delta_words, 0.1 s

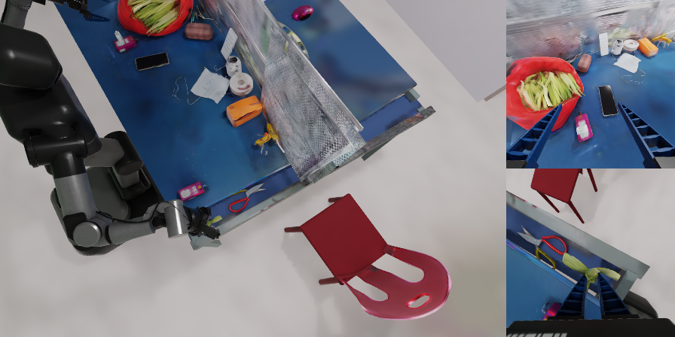R -199 1205 110, 24 97 4, -49 16 -86, 17. L -653 978 1022, 79 60 15, 18 1 -98, 101. Camera 1320, 0 96 28, 100 0 0

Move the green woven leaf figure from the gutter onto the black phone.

R left 1 near 1 tipaway 0 close 3
